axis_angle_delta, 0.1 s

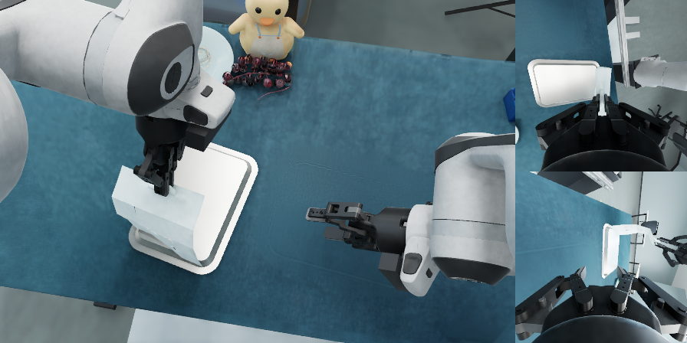R 362 -60 95, 16 83 -53, 10 52 85, 64. L 358 195 206, -37 9 -93, -90 21 38, 9. Camera 98 18 852, 42 6 -91, 13 -99 0

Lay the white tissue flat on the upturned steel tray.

right position: 0.0 0.2 0.2; rotation: 0.25 0.29 0.92 0.4; gripper: 6.4
left position: 3.4 -1.0 -2.7; rotation: -0.23 -0.97 0.00 4.3; gripper: 0.0
